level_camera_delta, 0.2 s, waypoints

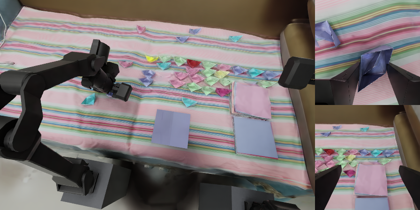R 368 312 239, 11 64 76, 99 2 -16, 86. L -184 570 325, 8 98 19, 93 -1 -36, 39. Camera 600, 0 91 42, 100 0 0

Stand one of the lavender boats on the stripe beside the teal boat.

R500500500 L500484500500499499501
